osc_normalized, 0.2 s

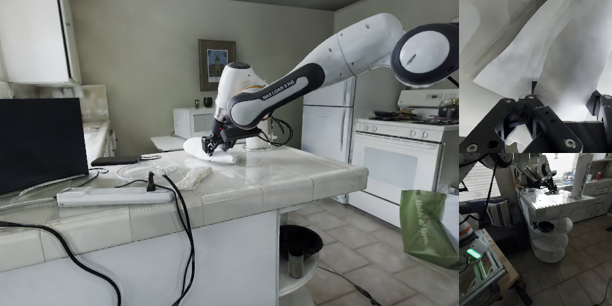R 887 52 14, 47 -13 -87, 23 97 -3, 52. Camera 227 699 234, 66 -72 -22, -74 -67 -3

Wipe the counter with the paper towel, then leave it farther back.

[0.000, -0.001, 0.005, -0.002, 0.001, 0.006, 0.58]
